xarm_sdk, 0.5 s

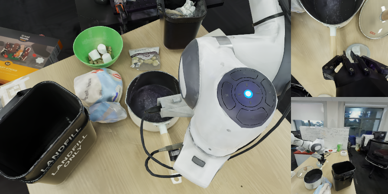R 764 -79 61, -1 0 -100, 7 100 0, 27. Camera 848 -225 632, -43 12 -89, 27 96 0
arm.set_servo_cartesian([763.5, -78.8, 61.5, 180.0, -0.8, 175.9])
arm.set_gripper_position(261)

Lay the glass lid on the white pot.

arm.set_servo_cartesian([764.8, -78.4, 68.4, 180.4, -0.3, 175.9])
arm.set_gripper_position(274)
